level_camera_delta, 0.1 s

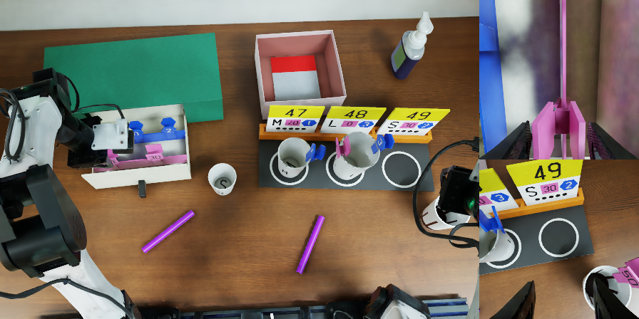R 386 658 217, 12 78 61, 98 1 -20, 37. L -281 818 316, 25 97 0, 12 -3 -99, 38. Camera 897, 1 93 36, 100 -1 0

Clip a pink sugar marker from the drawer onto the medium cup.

R500500500500500500501 L500500500500500500494
